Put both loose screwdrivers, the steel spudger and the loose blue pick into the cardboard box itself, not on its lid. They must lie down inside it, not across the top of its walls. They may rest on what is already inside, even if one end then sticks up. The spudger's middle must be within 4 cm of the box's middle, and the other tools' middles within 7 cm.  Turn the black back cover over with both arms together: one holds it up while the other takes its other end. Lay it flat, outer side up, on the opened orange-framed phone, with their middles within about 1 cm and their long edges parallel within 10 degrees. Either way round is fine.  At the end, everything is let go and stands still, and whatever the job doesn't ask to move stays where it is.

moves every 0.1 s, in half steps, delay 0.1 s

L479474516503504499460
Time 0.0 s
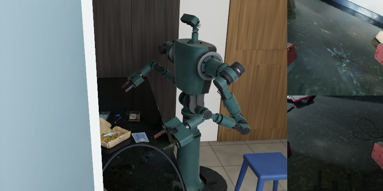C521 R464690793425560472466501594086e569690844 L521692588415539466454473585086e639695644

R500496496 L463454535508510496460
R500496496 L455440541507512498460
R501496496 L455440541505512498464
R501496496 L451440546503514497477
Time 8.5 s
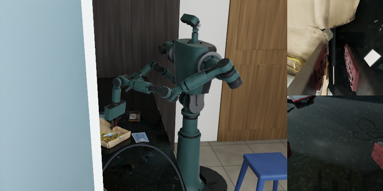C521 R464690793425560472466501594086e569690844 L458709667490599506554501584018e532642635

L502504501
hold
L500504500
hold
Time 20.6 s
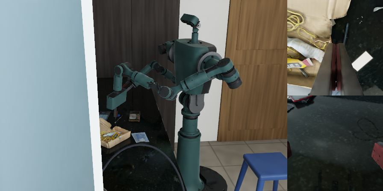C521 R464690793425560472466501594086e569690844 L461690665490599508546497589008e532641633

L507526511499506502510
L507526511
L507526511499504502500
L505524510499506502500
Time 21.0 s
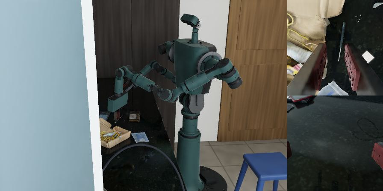C521 R464690793425560472466501594086e569690844 L462695668489599508549498587018e533645633

L505522508
L504518508499502502500
L502516505499504502500
L501516503
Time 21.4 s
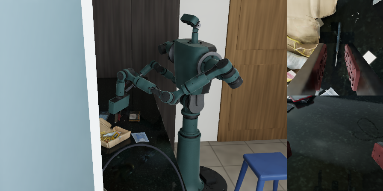C521 R464690793425560472466501594086e569690844 L463699669489599508551499586018e534648634

L501516503500502500500
L501516503500504500500
L501514503
L500512500499502502500
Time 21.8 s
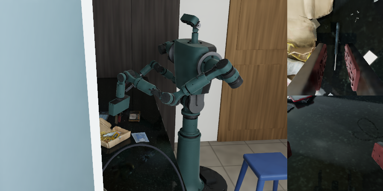C521 R464690793425560472466501594086e569690844 L463702670489599508553499585018e535649634

L500510500
L502510501
L499508502500502500500
L499508502
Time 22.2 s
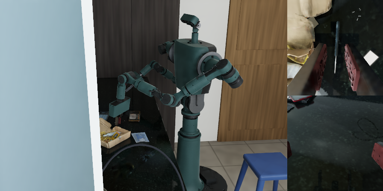C521 R464690793425560472466501594086e569690844 L463704670488599508554500584018e535651633

L502508501
L502508501497502501500
L500508500
L499508502
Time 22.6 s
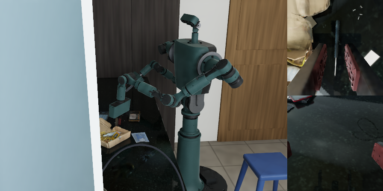C521 R464690793425560472466501594086e569690844 L463706670488599507555501584018e536651634

L499506502500502500500
L500506500
L502508501
L501508503500502500500
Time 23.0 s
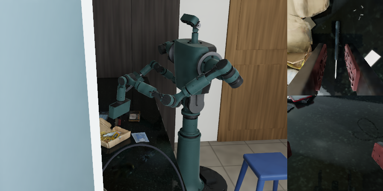C521 R464690793425560472466501594086e569690844 L463707670488599507556501583018e536652634

L499508502
L500504500
hold
hold
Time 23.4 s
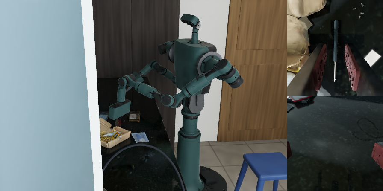C521 R464690793425560472466501594086e569690844 L463708670488599508556501583018e536652634

hold
L500502500
L500504500499502502500
L500506500500504500500
L500508500
L499506502500504500500
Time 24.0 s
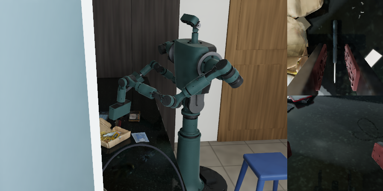C521 R464690793425560472466501594086e569690844 L464709670488599507558501582018e536653634

L499506502
L500508500
L500508500
L500506500
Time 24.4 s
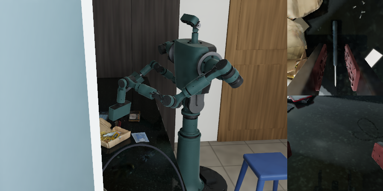C521 R464690793425560472466501594086e569690844 L463710671488599508559501581018e536653634

L500506500
L500506500
L500506500
L500506500
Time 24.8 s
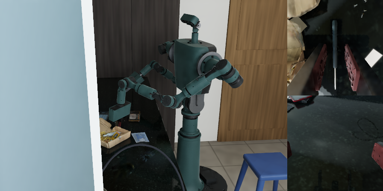C521 R464690793425560472466501594086e569690844 L463711671488599508559501581018e537653634

L500504500
L500500500
hold
L500500500
L501498498
hold
L500500500500500500481
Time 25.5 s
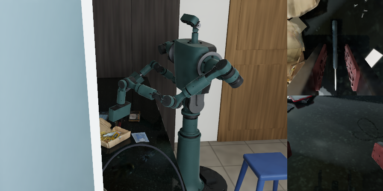C521 R464690793425560472466501594086e569690844 L463712671488599508559501580018e537653634

L502500501500500500481
L502500501500500500495
hold
hold
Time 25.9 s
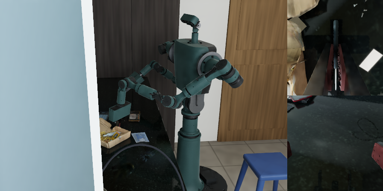C521 R464690793425560472466501594086e569690844 L463712671487599508559501580003e537653634

hold
L500488500
L500476500
L498482499
L498494499
hold
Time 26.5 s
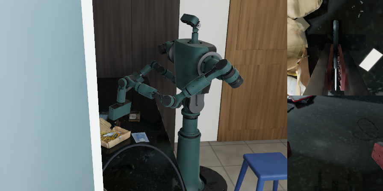C521 R464690793425560472466501594086e569690844 L463709670488599508560501580003e536652633

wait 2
L500460500
L500420500
L491410479504486500497
L482418457507472498497
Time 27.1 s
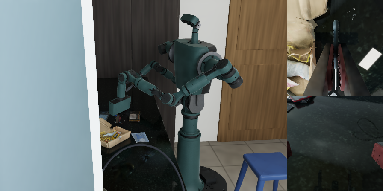C521 R464690793425560472466501594086e569690844 L464699670488599508558500582003e535649633

L488454470504482500497
L496486492
hold
hold
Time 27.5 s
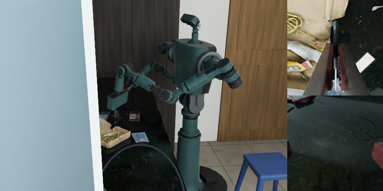C521 R464690793425560472466501594086e569690844 L461690665487599510549498587003e533644630

hold
L493508485503490499497e499498491
L478528445510466495497e503502465
L464548397519438494497e509506437
L459552369524424494497e515508420
L464544373521430495497e517504427
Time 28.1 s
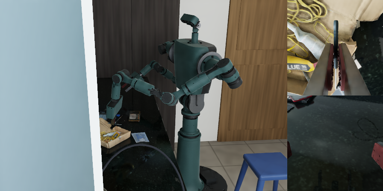C521 R464690793425560472466501594086e569690844 L457698651487598516518487597003e534645623

L477524412513452499497e512504451
L492508463506482500497e507504477
L498502493
hold
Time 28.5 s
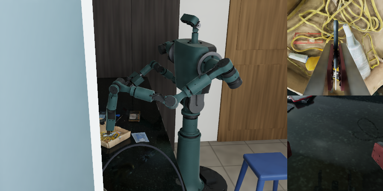C521 R464690793425560472466501594086e569690844 L453702636483597520490478597003e536646613

hold
hold
L500506500
L500514500
L500510500500500500514
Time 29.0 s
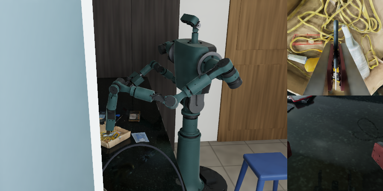C521 R464690793425560472466501594086e569690844 L453703636483596520490478597003e536646613

L500504500500500500510
hold
hold
hold
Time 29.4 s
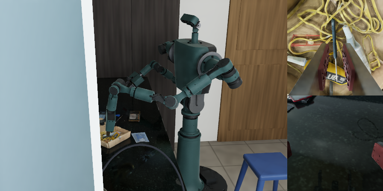C521 R464690793425560472466501594086e569690844 L453703636483596520490478597013e536646613

hold
hold
L501476498500500500516
L500452500500500500516
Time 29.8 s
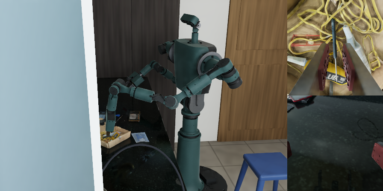C521 R464690793425560472466501594086e569690844 L453703636483596520490478597018e536646613

L518438504513502494540
L539432510528504489540
L543434510534504489540
L541436509535506492524
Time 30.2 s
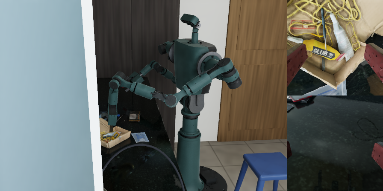C521 R464690793425560472466501594086e569690844 L458691638489594533491466593070e536643610

L522464504519504494507
L504490500
hold
hold
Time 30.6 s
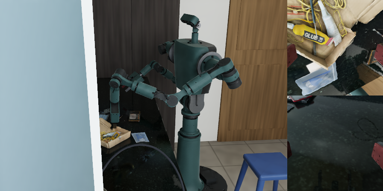C521 R464690793425560472466501594086e569690844 L462685638492589544491455589085e537642607

hold
L504502501504500500500e503506497
L513506505513504499500e508514490
L526508505524506498500e515524482
L537508505537506497500e525534473
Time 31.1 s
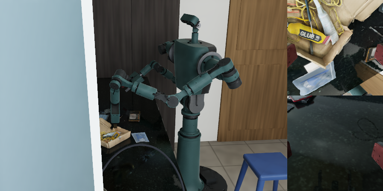C521 R464690793425560472466501594086e569690844 L464685639493586551493449586085e538644606

L542504503548508499500e532540467
L544494495554506505500e539546465
L544480486558504511500e548552463
L542468473560500516500e551550461
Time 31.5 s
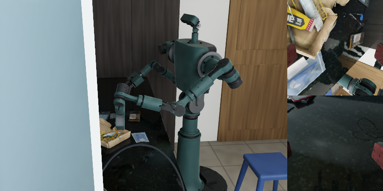C521 R464690793425560472466501594086e569690844 L474683639495558581501419558085e547653598

L539456459560496522500e556548463
L537450446556492527500e558546464
L535444434550488532500e559542469
L534444427543486533500e555536472
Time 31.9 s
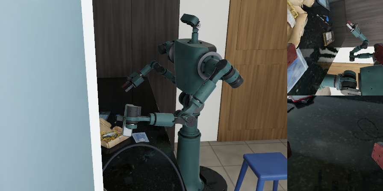C521 R464690793425560472466501594086e569690844 L480674631485522596516404525085e556662592

L532448426537484531500e550528476
L529456434529484526500e541522481
L524468447520488520500e533516487
L514482469510494512500e518508492
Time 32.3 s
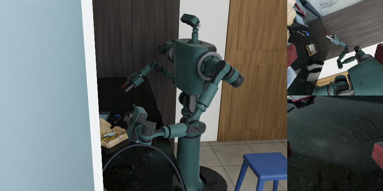C521 R464690793425560472466501594086e569690844 L487663617473494596536407504085e566667587

L504494489e506502496
hold
hold
hold
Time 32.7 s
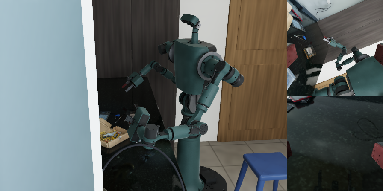C521 R464690793425560472466501594086e568690843 L488662614472490595539408502085e567668586

hold
R499498487497498501500e494502498
R493492455495490502500e478508496
R490482413489480507500e452514493
R490472372484470509500e431516491
R499464342481462510500e407518486
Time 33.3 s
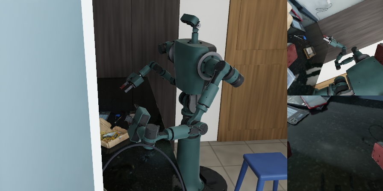C521 R462688779427556461456505589086e561692842 L488662614472490595539408502085e567668586

R511458323483456511500e389514484
R527462314486452510500e373506480
R543470317490450509500e365494479
R555484331495450509500e361480478
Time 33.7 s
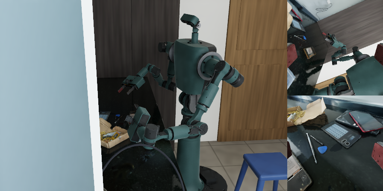C521 R466680741442545432428511569086e537694839 L488662614472490595539408502085e567668586

R559502349502452507500e358466479
R553526377509456504500e361452478
R540546406516462502500e368438481
R521560433521470501500e379428482
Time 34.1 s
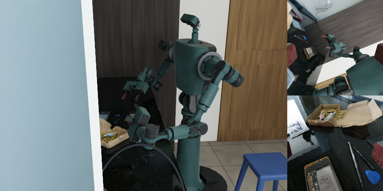C521 R478683711467545417409508541086e509686834 L488662614472490595539408502085e567668586

R496568460523478500500e392420487
R472570483523486500500e405416492
R452566501522496500500e420418496
R438558513522502500500e435422497
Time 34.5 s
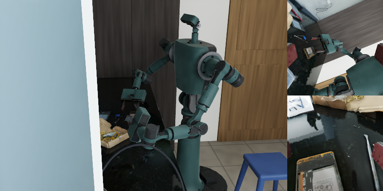C521 R477697703479559422404503528086e487670831 L488662614472490595539408502085e567668586

R435546520519504501500e448430497
R438532524515506501500e461442500
R450520520511506500500e474458501
R470510512504504500500e487476501
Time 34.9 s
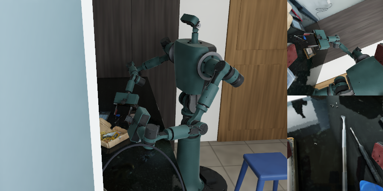C521 R465706707477568431405500531086e476657831 L488662614472490595539408502085e567668586

R490502505e495490502
hold
hold
hold
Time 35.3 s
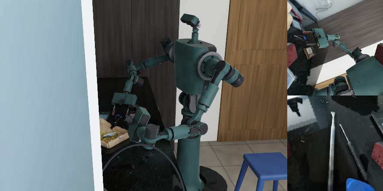C521 R462707708476569432405500533086e475654831 L488662614472490595539408502085e567668586

hold
R500500500500500500460
R500500500500500500460
R500500500500500500460
R498500499500500500468
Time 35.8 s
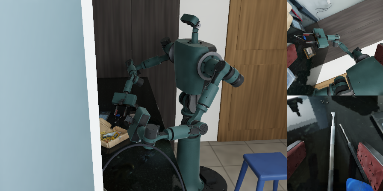C521 R462707708476569432405500533042e475654831 L488662614472490595539408502085e567668586

R500500500500500500480
R500500500500500500492
hold
hold
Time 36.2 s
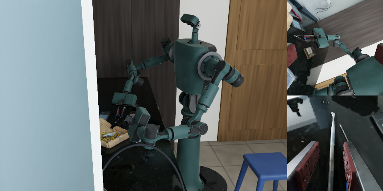C521 R462707708476569431405500532024e475654831 L488662614472490595539408502085e567668586

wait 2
R500502500
R500506500
R500506500
R503504499e518530498
R503506499e522536500
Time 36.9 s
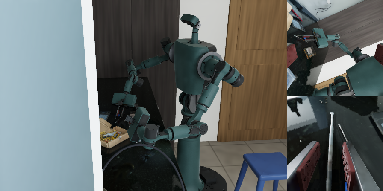C521 R461707708476569432405499533023e476656831 L488662614472490595539408502085e567668586

R504508500
R502506501
R500506500
R500504500e512520496
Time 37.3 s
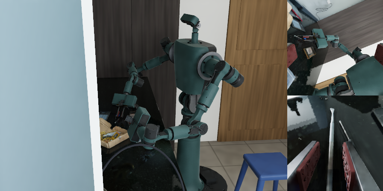C521 R462709708476569432406500533023e478660831 L488662614472490595539408502085e567668586

R500504500e514522497
R503506499
R500506500
R500504500
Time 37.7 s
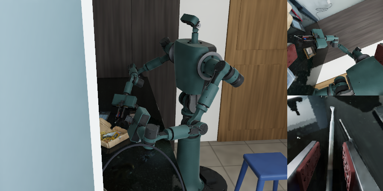C521 R462710708476569432406500533023e480662831 L488662614472490595539408502085e567668586

R500504500
R500506500e510514497
R500506500e510516497
R502508501
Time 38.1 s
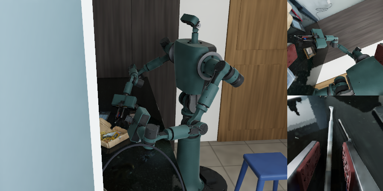C521 R461710708476568431406500533023e481664831 L488662614472490595539408502085e567668586

R500500500
R500500500
hold
hold
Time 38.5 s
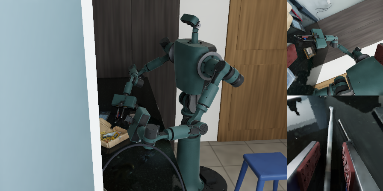C521 R461710708476568431405499533023e481664831 L488662614472490595539408502085e567668586

R500502500500500500478
R500502500500500500478
R501502503500500500491
R502504501
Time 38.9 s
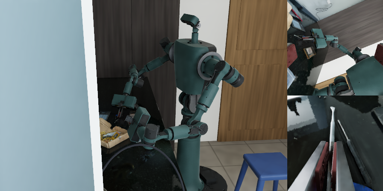C521 R461710708476568431405499533004e481664831 L488662614472490595539408502085e567668586

hold
hold
R501476503
R501452503
R491434478501498503496
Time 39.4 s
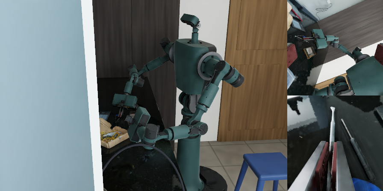C521 R462708708477569432405500532004e480663830 L488662614472490595539408502085e567668586

R483424455502496507496
R489424466e482482461
R497430490e493494480
R493436467499498502496
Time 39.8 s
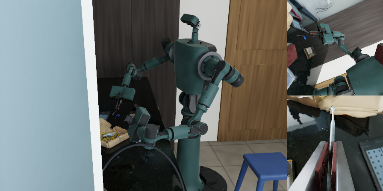C521 R459692703475569432405497531004e475657823 L488662614472490595539408502085e567668586

R481438435500496506496
R479436426501496509496
R482436427501498509496e495482417
R493462457e506504449
